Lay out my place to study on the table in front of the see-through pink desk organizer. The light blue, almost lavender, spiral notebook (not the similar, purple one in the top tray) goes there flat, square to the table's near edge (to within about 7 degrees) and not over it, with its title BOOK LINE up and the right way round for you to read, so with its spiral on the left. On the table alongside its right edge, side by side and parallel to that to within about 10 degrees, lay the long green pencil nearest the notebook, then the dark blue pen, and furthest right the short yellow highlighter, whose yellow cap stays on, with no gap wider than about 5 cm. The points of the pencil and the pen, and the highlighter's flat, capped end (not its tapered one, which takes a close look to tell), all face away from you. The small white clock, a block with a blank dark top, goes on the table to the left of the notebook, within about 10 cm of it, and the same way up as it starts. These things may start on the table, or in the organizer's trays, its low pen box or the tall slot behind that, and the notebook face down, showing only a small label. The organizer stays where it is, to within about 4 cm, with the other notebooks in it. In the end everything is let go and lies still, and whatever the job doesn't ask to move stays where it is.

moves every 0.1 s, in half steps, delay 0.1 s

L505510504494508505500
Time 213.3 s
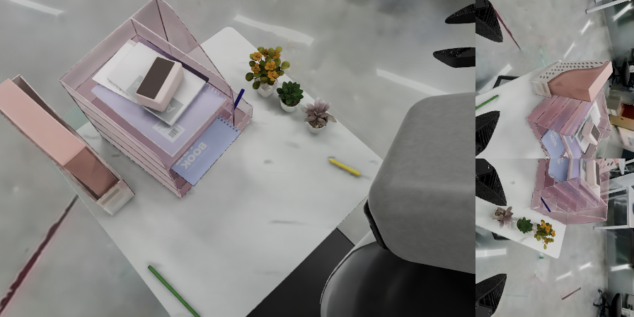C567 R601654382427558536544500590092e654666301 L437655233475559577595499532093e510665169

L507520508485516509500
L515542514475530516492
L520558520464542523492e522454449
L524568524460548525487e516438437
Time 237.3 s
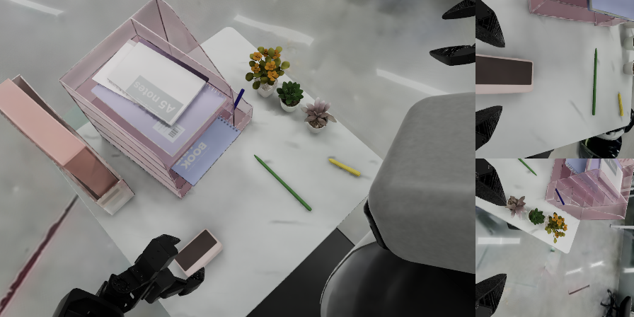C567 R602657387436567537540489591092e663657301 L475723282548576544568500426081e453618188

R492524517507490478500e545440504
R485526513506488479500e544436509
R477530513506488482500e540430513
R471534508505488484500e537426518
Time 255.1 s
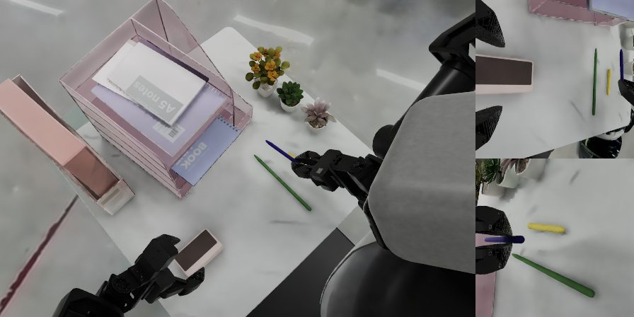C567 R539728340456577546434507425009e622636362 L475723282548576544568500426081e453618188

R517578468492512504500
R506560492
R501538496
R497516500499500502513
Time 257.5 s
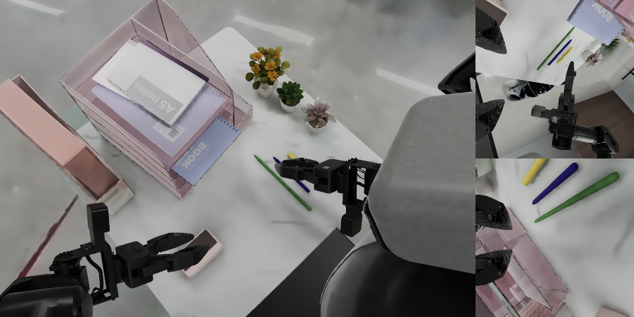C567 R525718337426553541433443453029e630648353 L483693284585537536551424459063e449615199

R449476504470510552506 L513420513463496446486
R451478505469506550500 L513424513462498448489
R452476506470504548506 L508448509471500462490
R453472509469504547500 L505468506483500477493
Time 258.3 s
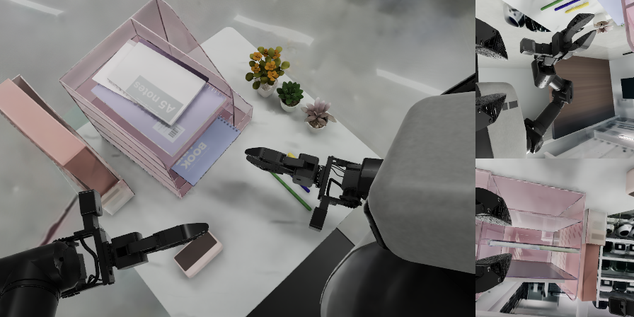C567 R504706338405506531492400495040e630658345 L487674287595505532509401489047e447615213

R486494505491500511500
R496500502
hold
hold
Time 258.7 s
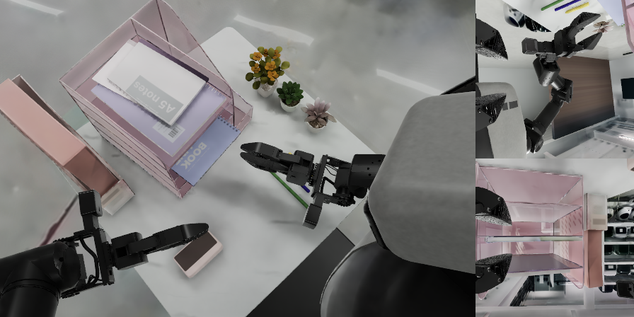C567 R502704339405500532500400500040e629660344 L487674287595505532509401489047e447615213

hold
R479500507
R459498514
R438492521
R432494523
R437494522
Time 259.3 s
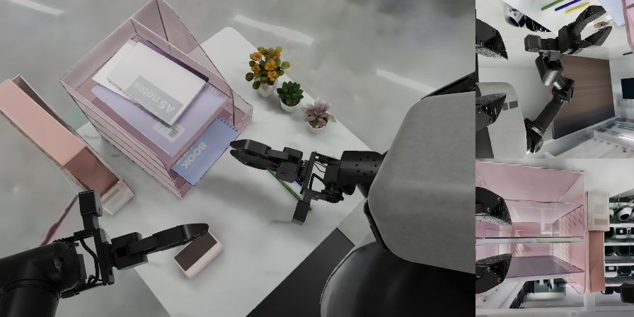C567 R494705342405501531500400501040e624661344 L487674287595505531509401489047e447615213

R446494521
R469496511502500501460
R488496503502500501460
R497498500500500500469
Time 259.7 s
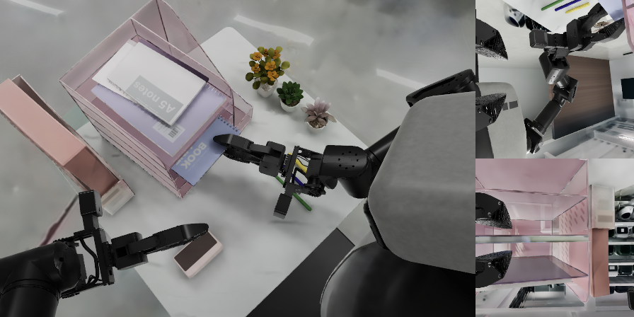C567 R486705345405500532500400500022e617663345 L487674287595505531509401489047e447615213

R498498499500500500489
R498498499500500500493
R498498499500500500493
R498498499500500500493
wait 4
R506494495
R514490488
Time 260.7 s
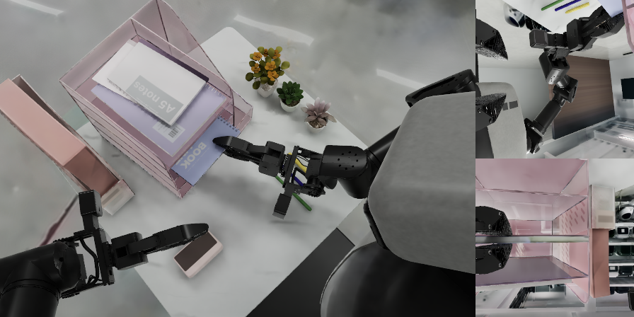C567 R486704345405500532500400501009e618662345 L487674287595505531509401489047e447615213

R539484469
R560480455
R581486434
R594492424
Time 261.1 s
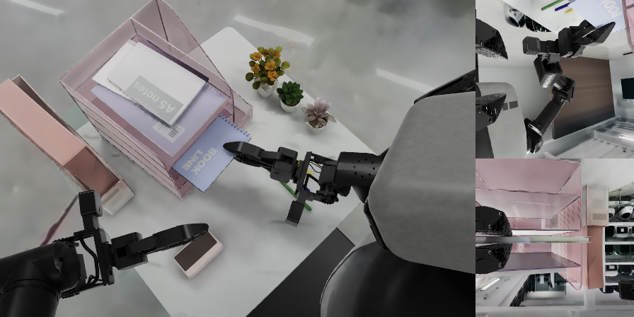C567 R494701339405500532500400500009e623662344 L487674287595505531509401489047e447615213

R602496417
R601498419e548494484
R603496423e544490486
R601496422500496500493
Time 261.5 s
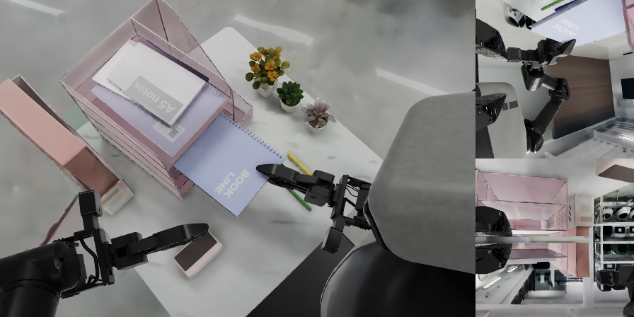C567 R514700324405500532500400500009e635659341 L487674287595505531509401489047e447615213

R603502446503478502493
R606508471506464505493
R602504508515454507493
R592494515515444509493
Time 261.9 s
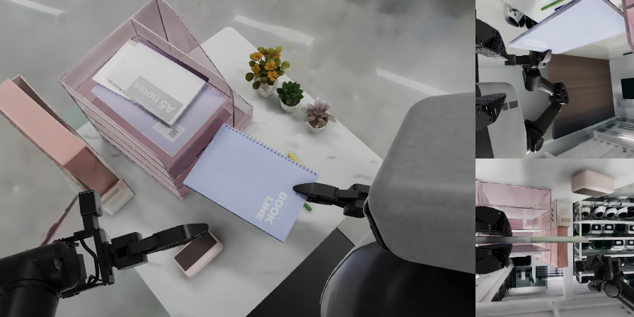C567 R532700314402497518503400499009e645651342 L487674287595505531509401489047e447615213

R572478528518438509493
R555470533519438508493
R526452535519436508493
R506446538518436506493
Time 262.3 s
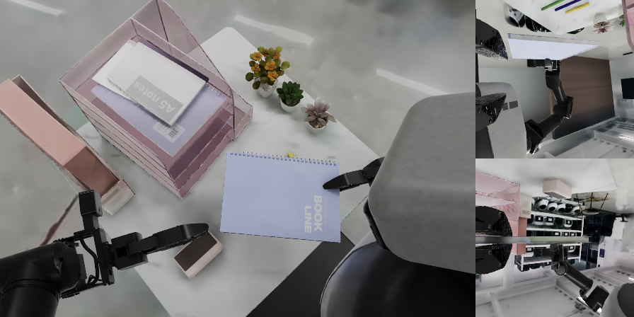C567 R548697314404491473510401495009e653629350 L487674287595505531509401489047e447615213

R479434540516436505493
R463432537514436501493
R446426534512438497493
R437428532515442491493
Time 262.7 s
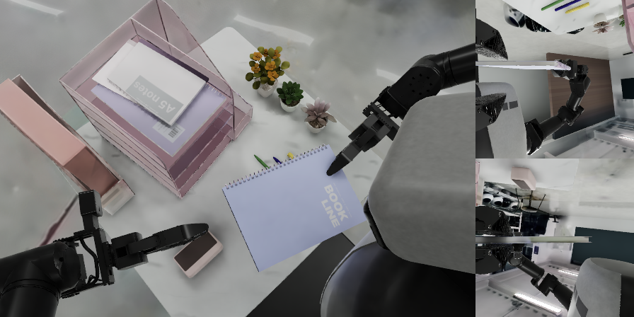C567 R548685318433497426512401493009e644624357 L487674287595505531509401489047e447615213

R448444525511460493493
R458458521508474496493
R484482511502488497493
R489488507
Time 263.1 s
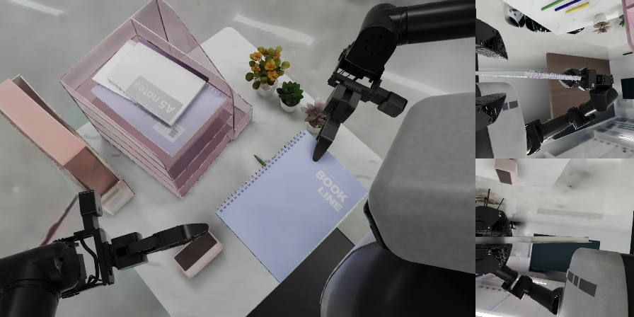C567 R540676321456506410509401489009e627623365 L487674287595505531509401489047e447615213

R498494503
R499496502
R499496502
R499496502
hold
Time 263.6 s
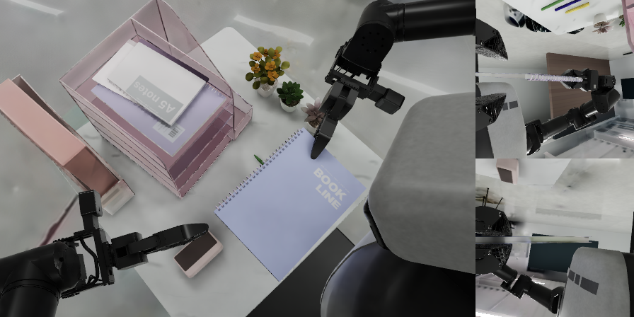C567 R539676322456506410509401489009e626623366 L487674287595505531509401489047e447615213

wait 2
L519502508500500500494
L542504515500498500494
L559502518500500497494
L565502517
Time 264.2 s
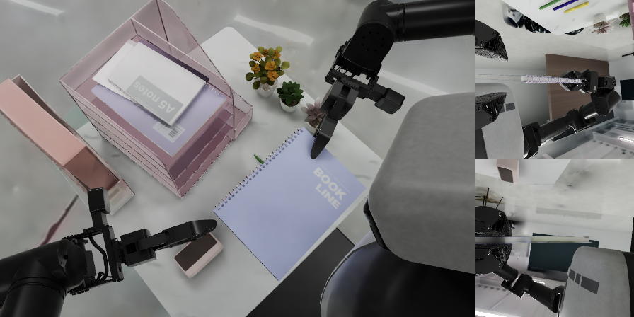C567 R539675322456505410509401490009e626623366 L492675289594506532510401489044e447615213

L561502517
L556500516
L533500510501500498460
L513500503501500498460
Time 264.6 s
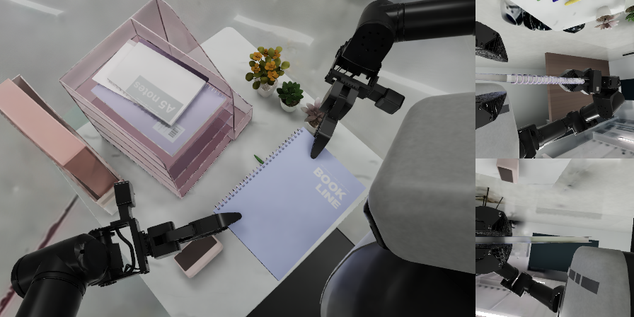C567 R539675322456505410509401490009e626623366 L503675292595505532509401490038e447616214

L502500501500500500466
L500500500500500500484
L500500500500500500492
L502500501500500500492
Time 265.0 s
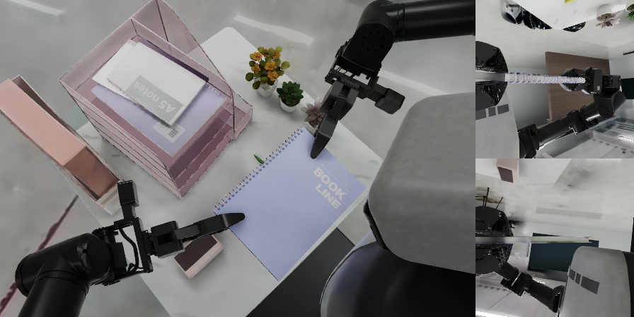C567 R539675322456505410509401490009e626623366 L503675292595505532509401489009e447617214

L500500500502500501492
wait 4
R501500498500500500531
R501500498500500500531
R500500500500500500525
R500506503503500500510 L502496501
R502506501
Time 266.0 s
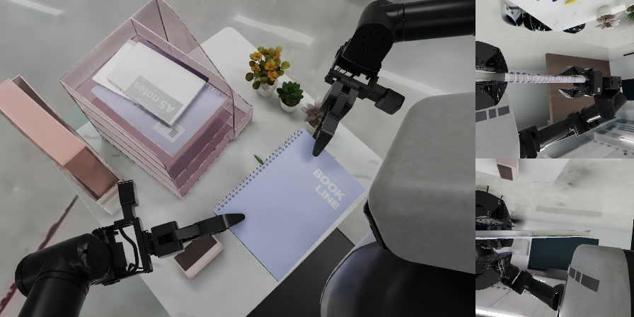C567 R539674322456504410510401491036e626623366 L503676292595506532510401489009e447617214

R502504501
hold
hold
R508500516
R515498532
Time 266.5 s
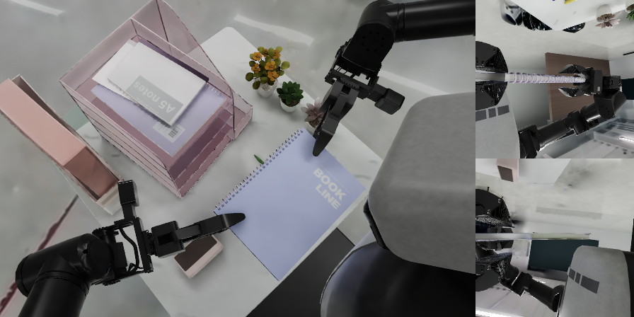C567 R539675322456505410510401490037e627623365 L504676292595506532510401489009e447617214

R540498556500510500508
R562498571500518500508
R584504565500532497506 L503514492500490497492
R593504547500540497500 L508528486501478496492
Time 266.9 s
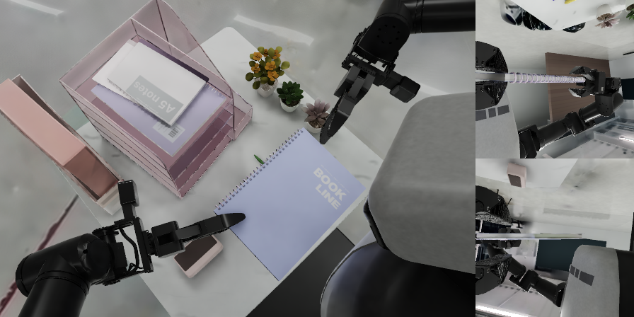C567 R548674334448505415510401489043e635620363 L504676292594505533509401488009e447617212

R603504534497542498500 L515558468499458492492
R598502530498542499500 L521576460497444488492
R570502521498532499500 L527584452495438484492
R547502511497520498500 L530576458496438482492
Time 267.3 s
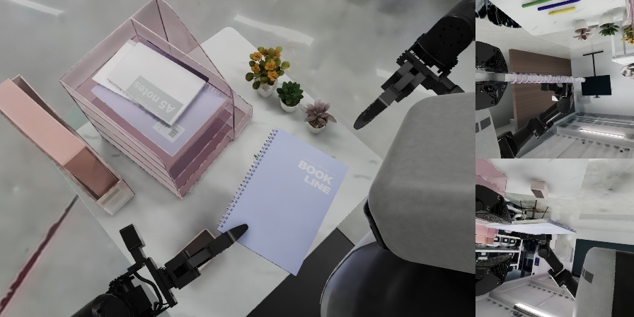C567 R567674342426506433505401486044e656613351 L505687289578499562508401489009e451623195

R519500502497508500500 L533570465492438481492
R507500501 L535570469490438480492
L540566475489440479492
L545564482486444479492
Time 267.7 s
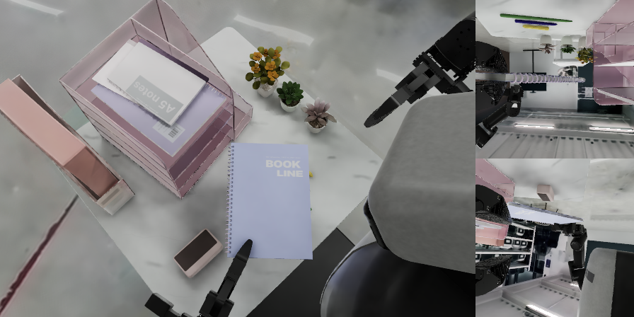C567 R571675343422505437504401486044e660611347 L508701284540495591500400494009e458631185

L549556492485444483492
L550554501483444487492
L554544512482446491492
L550538521481448495492
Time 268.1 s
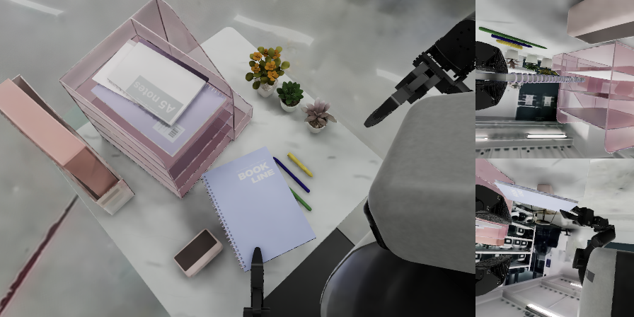C567 R571674343422505437504401487044e660611347 L512714283497505600493400505009e467650188

L541522519488464496492
L531512516492476497492
L510504510497488500492
L509496507
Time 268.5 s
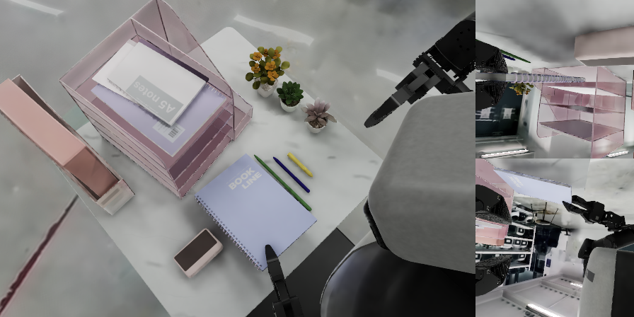C567 R571674343422505438504401487044e660611347 L518719285473515595490401513009e480665192

L502496504
L504496505
L504494505
L504494505
L503496502
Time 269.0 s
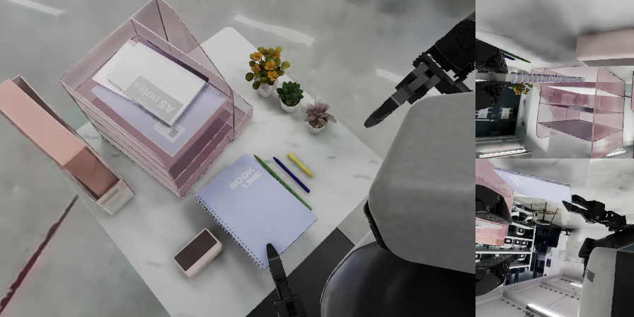C567 R571674343422505437504401487044e660611347 L519719286473515595490401512009e482667192

hold
hold
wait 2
L500514500
L502526501
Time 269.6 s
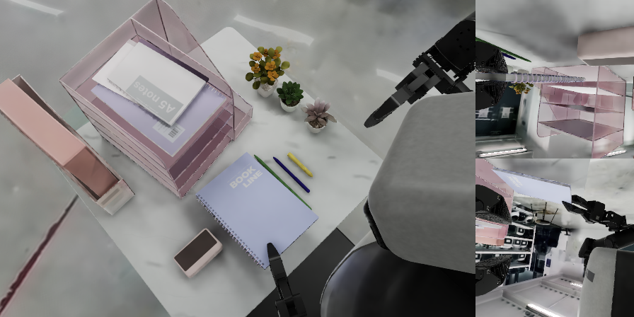C567 R571674343422505437504401487044e660611347 L519719286473514595490401512009e482667192

L500548500
L502562501
L498558499
L498542499e508514522
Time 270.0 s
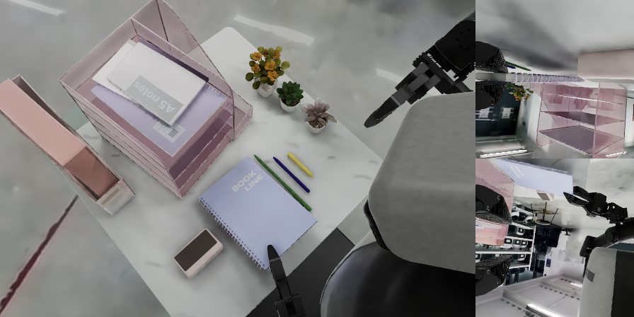C567 R571674343422505437504401487044e660611347 L520728286473514595489401512008e484669193

L497526500485498486514e481496518
L499514507474500475505
L495508504468500470515
L492506501466500471512
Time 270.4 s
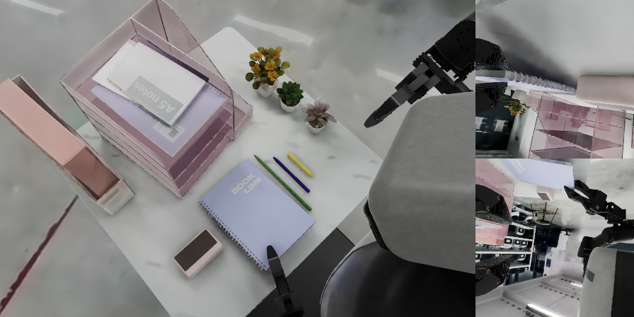C567 R571674343422505437504401487044e660611347 L520734287476529592477406524015e481667195

L492508501465500470523
L493504502466500469518e468464480
L497502498469498471523e479470471
L500502490474496475516
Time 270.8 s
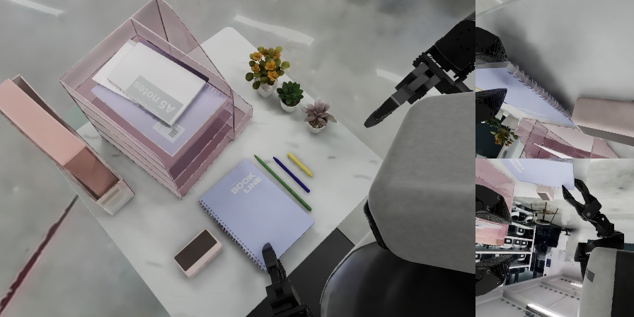C567 R571674343422505437504401487044e660611347 L521736287485554583460420545033e474661194

L514502478485498486511
L517498475497500498506
L527504465e522504472
L529506462e523506470
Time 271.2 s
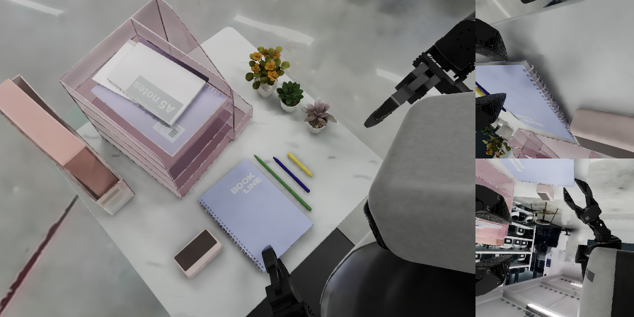C567 R571674343422505437504401487044e660611347 L523735284490563577452429552047e473659191

L516510469
L504508485
L498506493
L498506493
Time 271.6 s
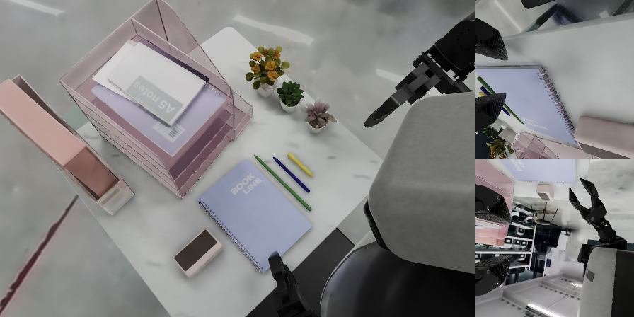C567 R571674343422505437504401487044e660611347 L526736280490564577452430552047e476660188

L498506493
L498506493
L499506494
L501504496
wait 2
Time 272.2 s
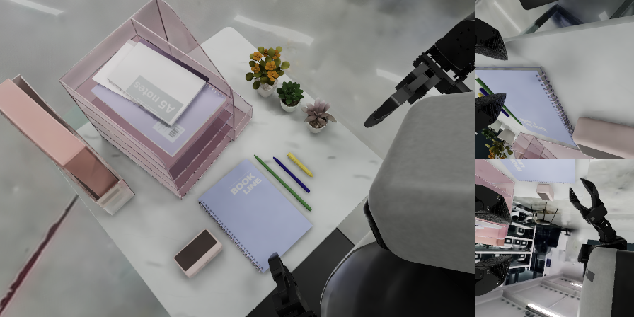C567 R571674343422505437504401487044e660611347 L526736279490564576452430553047e475659187

hold
L500476497503500502500
L499450494508500506500
L475426470515520509500
L446416446520540513500
L431446439512536514500
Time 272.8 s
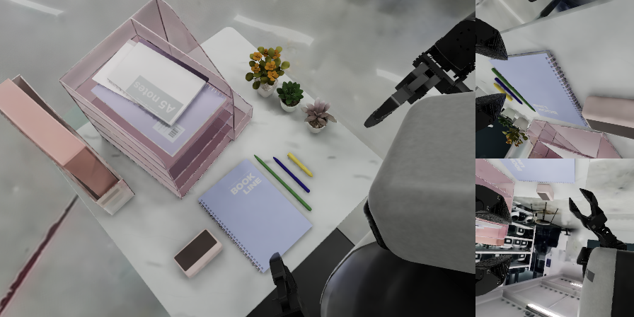C567 R571674343422505437504401487044e660611347 L526726278493558581457425550047e472654185

L447472454505526509500
L469488481504512505500
L481500492
hold
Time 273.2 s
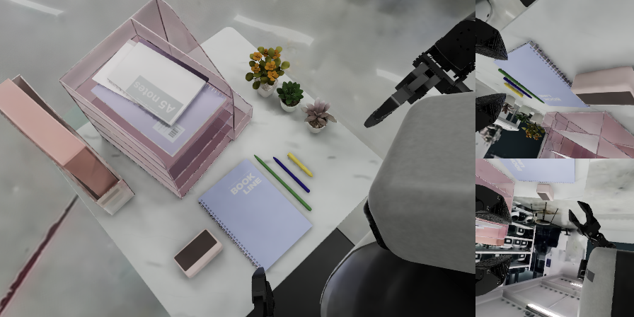C567 R571674343422505437504401487044e660611347 L515719269505552585472419552047e464629173

hold
hold
hold
hold
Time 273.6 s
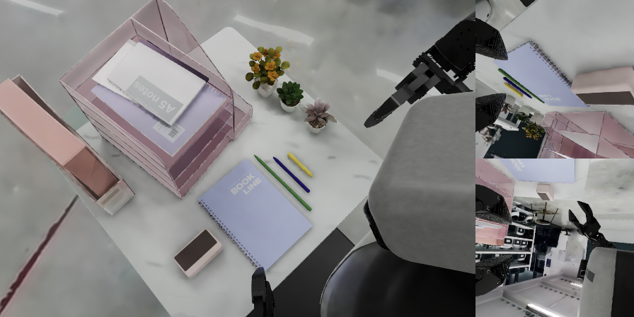C567 R571674343422505437504401487044e660611347 L515719269505552585472419552047e464629173

hold
hold
hold
hold
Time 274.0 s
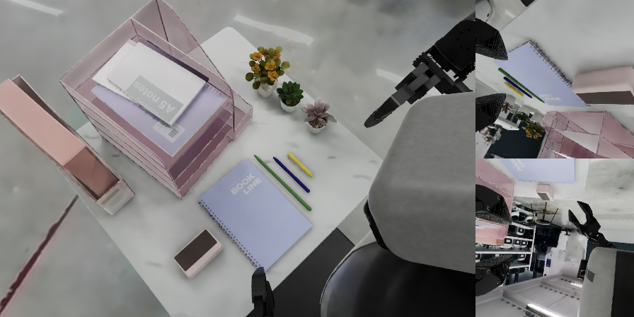C567 R571674343422505437504401487044e660611347 L515719269506552585472419552047e464629173

hold
hold
hold
hold
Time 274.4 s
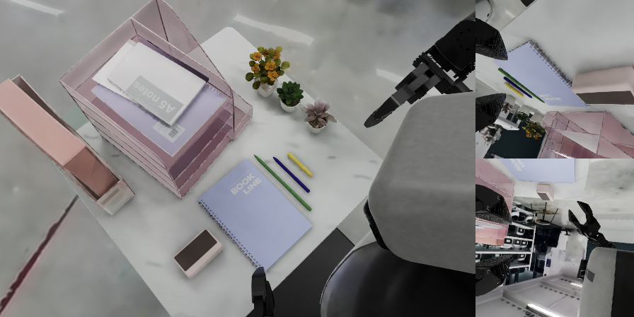C567 R571674343422505437504401487044e660611347 L515719269506552585472419552047e464629173

done
